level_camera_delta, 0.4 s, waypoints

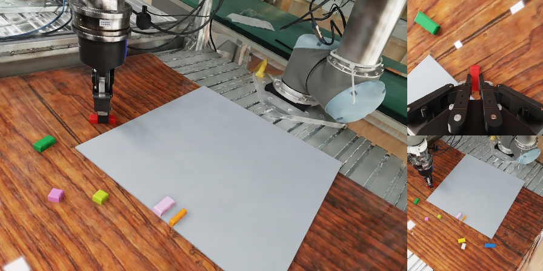R -122 350 467, 1 100 0, -24 0 97, 15. Camera 370, 13 60 79, 98 -21 0

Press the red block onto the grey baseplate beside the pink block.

R530447460500479501485
